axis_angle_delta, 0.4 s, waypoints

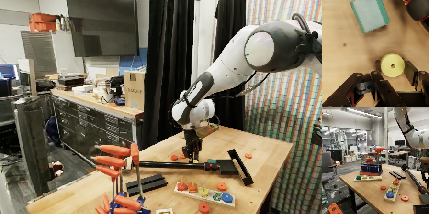R 571 -211 14, -16 0 -99, -2 100 0, 36. Camera 132 450 497, 68 -68 -26, -71 -71 -1

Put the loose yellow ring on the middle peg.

position: -0.2 0.3 4.9; rotation: -0.08 -0.27 0.96 0.3; gripper: 0.0
